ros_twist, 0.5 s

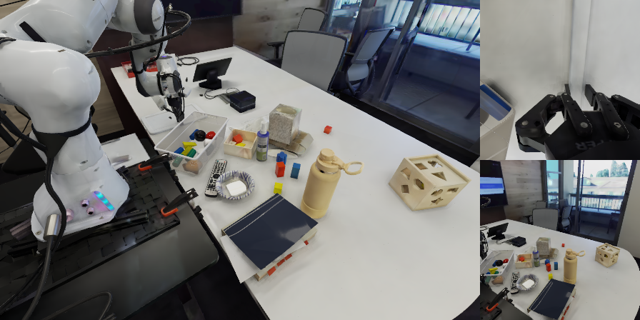R 421 522 24, 4 6 -100, 4 100 6, 34. Camera 81 -543 684, 43 62 -66, 82 -57 0

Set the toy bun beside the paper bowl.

twist: {linear: {x: -0.014, y: -0.033, z: 0.089}, angular: {x: -0.03, y: 0.01, z: 0.12}}
gripper: {position: 0.040}
